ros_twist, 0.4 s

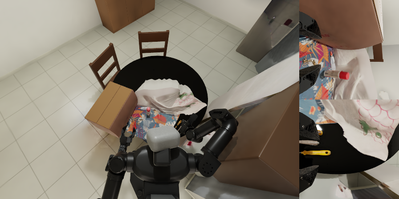R 353 -292 114, 40 -34 -85, -64 -77 0, 59. L 292 235 181, 93 -15 -34, -18 -98 -5, 58. Camera -36 59 1340, 46 1 -89, 2 -100 0

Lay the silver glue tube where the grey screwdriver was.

right_twist: {linear: {x: 0.001, y: -0.001, z: 0.000}, angular: {x: 0.00, y: 0.00, z: 0.00}}
right_gripper: {position: 0.060}
left_twist: {linear: {x: 0.100, y: -0.035, z: -0.057}, angular: {x: 0.26, y: 0.30, z: -0.32}}
left_gripper: {position: 0.033}
